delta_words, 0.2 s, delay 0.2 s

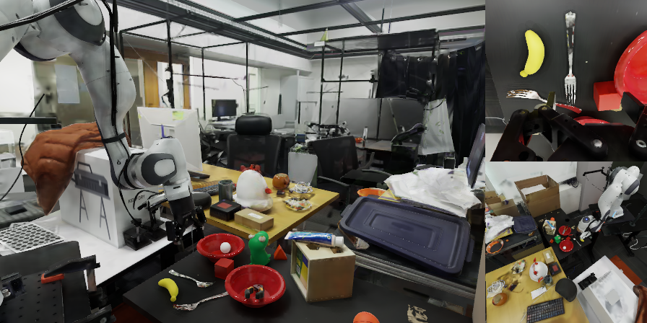R -160 453 819, 20 98 -9, 54 -4 84, 88. Camera 573, 0 21 98, 100 0 0

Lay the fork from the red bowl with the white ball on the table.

R left 7 up 14 near 13 tipnear 2 ccw 1 tipleft 1
